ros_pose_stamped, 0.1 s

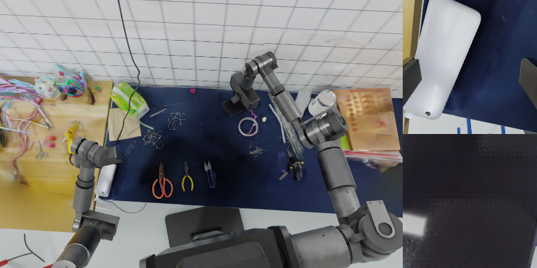R 614 -275 34, 0 1 -100, 95 30 0, 79. L 439 336 102, 0 0 -100, -1 -100 0, 61. Camera 121 20 1287, 29 -7 -95, -22 -98 0
right_pose: {position: {x: 0.6145, y: -0.2752, z: 0.0340}, orientation: {x: -0.592, y: -0.806, z: -0.003, w: 0.002}}
right_gripper: {position: 0.0786}
left_pose: {position: {x: 0.4391, y: 0.3361, z: 0.1021}, orientation: {x: 1.000, y: -0.003, z: -0.001, w: 0.002}}
left_gripper: {position: 0.0608}

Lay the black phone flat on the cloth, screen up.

right_pose: {position: {x: 0.6168, y: -0.2737, z: 0.0226}, orientation: {x: -0.589, y: -0.808, z: 0.002, w: 0.002}}
right_gripper: {position: 0.0380}
left_pose: {position: {x: 0.4389, y: 0.3359, z: 0.1020}, orientation: {x: 1.000, y: -0.003, z: -0.001, w: 0.002}}
left_gripper: {position: 0.0599}
